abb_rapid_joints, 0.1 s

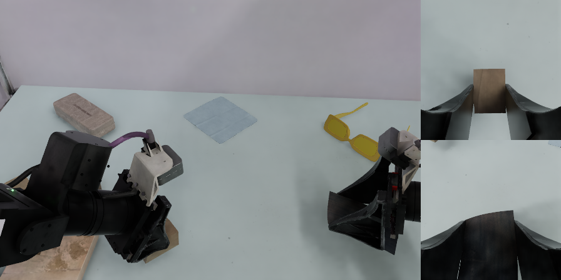R joints -6 95 42 5 -69 -46, 337 -189 96, 33 90 -27, 94 -34 -1, 61. L joints -29 82 37 3 18 14, 290 100 79, 49 -62 -62, -77 -63 2, 38. Camera -34 7 565, 75 3 -67, 5 -100 1
T_ROB_R: MoveAbsJ [-6.2,95.1,41.8,4.8,-69.1,-45.7], vmax, fine, tool0;
T_ROB_R: g_MoveTo 60.6;
T_ROB_L: MoveAbsJ [-28.6,81.5,36.7,3.4,18.2,14.1], vmax, fine, tool0;
T_ROB_L: g_MoveTo 38.1;

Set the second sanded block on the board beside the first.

T_ROB_R: g_MoveTo 42.9;
T_ROB_L: MoveAbsJ [-24.1,75.2,32.4,3.2,11.5,8.9], vmax, fine, tool0;
T_ROB_L: g_MoveTo 0.0;
